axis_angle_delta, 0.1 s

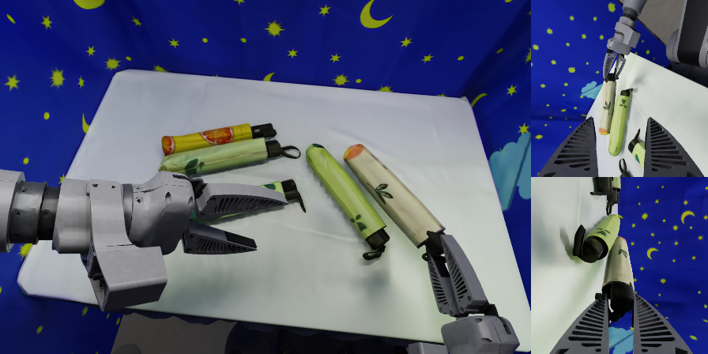R 350 -156 86, 99 -5 -15, 15 -1 99, 39. L 368 160 190, 12 -84 -53, -43 44 -79, 87. Camera 243 165 578, 46 -3 -89, -2 -100 2

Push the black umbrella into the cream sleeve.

right position: 0.3 -0.7 -1.9; rotation: 0.48 0.75 -0.46 4.5; gripper: 1.8
left position: -4.1 3.8 -1.8; rotation: 0.02 1.00 -0.02 3.2; gripper: 8.8
